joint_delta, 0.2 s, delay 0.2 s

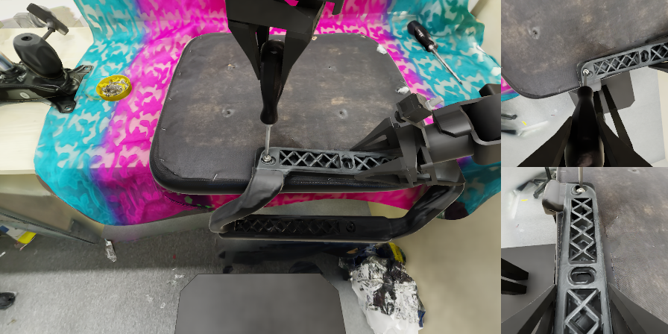R joints -45 66 62 -114 -64 39 31, 416 -158 76, 7 77 -63, 100 -9 0, 50. L joints 109 -12 -86 116 125 85 -75, 432 2 244, 0 0 -100, -35 -94 0, 24. Torso joints 100. Base. Camera 218 27 400, 51 0 -86, 0 -100 -1

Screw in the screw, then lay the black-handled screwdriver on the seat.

R500500500500500500500458 L497503500500500503503476 B500500500
